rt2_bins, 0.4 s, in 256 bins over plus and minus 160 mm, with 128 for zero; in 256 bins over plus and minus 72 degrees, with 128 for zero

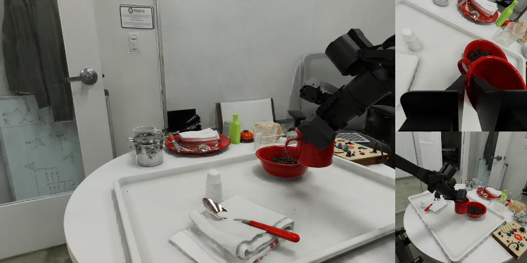R 428 -4 151, 69 7 -72, 30 -93 20, 5. Camera 47 473 321, 85 -45 -26, -47 -88 -3

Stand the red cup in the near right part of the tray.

0 93 83 97 128 128 104 255
